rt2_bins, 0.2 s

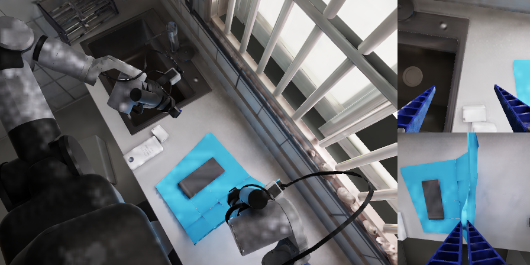R 325 -71 216, 13 13 -98, 7 -99 -13, 9. L 338 374 135, 47 8 -88, 17 -98 0, 101. Camera 213 -23 978, 17 27 -95, 85 -53 0

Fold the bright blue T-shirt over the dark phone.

0 124 170 130 137 129 133 255 128 128 128 128 128 128 4
